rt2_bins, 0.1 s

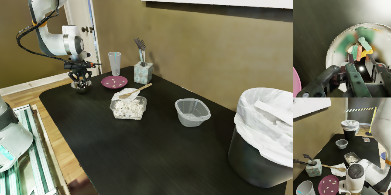R 367 370 48, 0 0 -100, -91 40 0, 26. Camera 137 -496 519, 56 61 -56, 76 -65 5

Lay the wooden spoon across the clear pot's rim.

0 138 122 133 128 128 119 138
